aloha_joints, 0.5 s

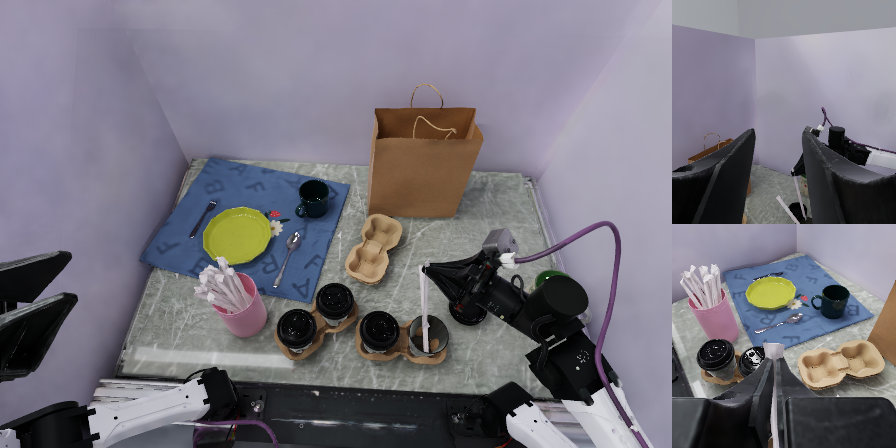R joints 28 38 50 -12 -26 4, 189 -111 352, 57 82 0, 82 -57 -5, 4. L joints -59 40 120 -45 0 -1, 4 287 648, 41 -70 58, -86 -50 0, 41. Camera -120 39 935, 56 3 -83, 5 -100 0
[-1.033, 0.694, 2.090, -0.781, 0.005, -0.016, 0.47, 0.492, 0.658, 0.865, -0.211, -0.462, 0.065, 0.05]

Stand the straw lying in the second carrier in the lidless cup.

[-1.033, 0.694, 2.090, -0.781, 0.005, -0.016, 0.46, 0.443, 0.630, 0.850, -0.215, -0.633, 0.017, 0.00]
